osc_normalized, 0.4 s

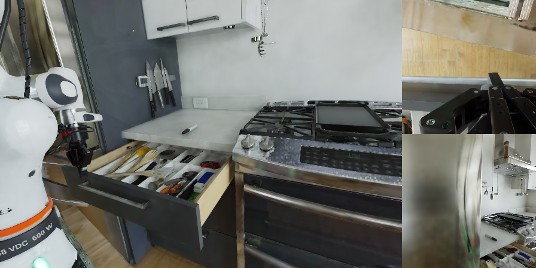R 175 198 -1, -13 -20 -97, -21 96 -17, 0. Camera 13 -510 312, 69 64 -32, 66 -75 -8

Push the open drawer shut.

[-0.057, -0.009, -0.327, 0.001, -0.003, -0.003, 0.99]
